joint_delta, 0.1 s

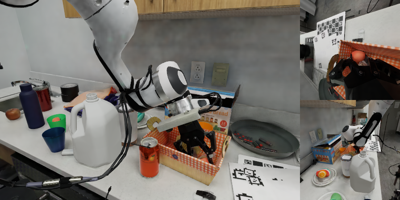R joints 9 37 -13 -107 -36 132 8, 602 -150 46, -10 -56 -82, -35 79 -50, 48. Camera 178 -348 448, 64 67 -38, 72 -70 -1

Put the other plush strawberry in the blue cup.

R500455503488505463477460
